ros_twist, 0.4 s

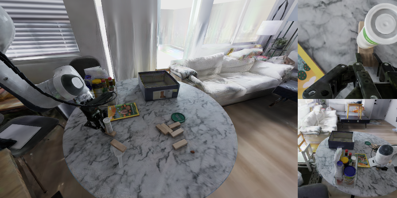R 487 -46 25, 7 -43 -90, -98 -19 1, 23. Camera 300 -466 505, 67 47 -58, 58 -82 1

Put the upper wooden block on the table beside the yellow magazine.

twist: {linear: {x: 0.000, y: -0.001, z: -0.001}, angular: {x: 0.00, y: 0.00, z: 0.00}}
gripper: {position: 0.000}
